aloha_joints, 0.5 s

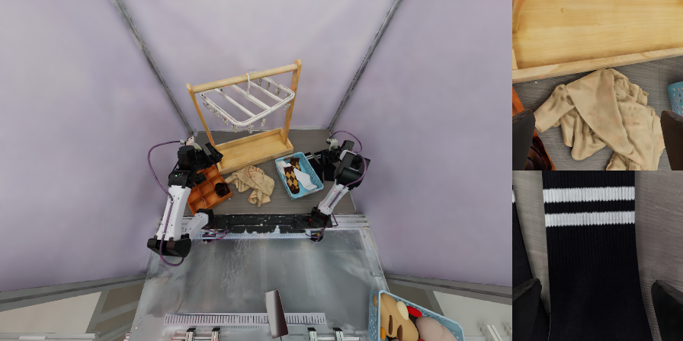R joints -29 114 71 -15 -26 -37, 422 -470 33, 63 16 -76, 27 -96 2, 80. L joints -5 50 62 -41 5 -30, 272 245 298, 86 -18 -49, 9 -88 48, 88. Camera -188 4 950, 50 2 -86, -1 -100 -3
[-0.092, 0.881, 1.083, -0.712, 0.089, -0.521, 1.00, -0.509, 1.988, 1.246, -0.269, -0.454, -0.646, 0.90]

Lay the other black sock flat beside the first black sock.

[-0.092, 0.881, 1.083, -0.712, 0.089, -0.521, 1.00, -0.503, 2.022, 1.534, -0.712, -0.325, -0.690, 0.65]
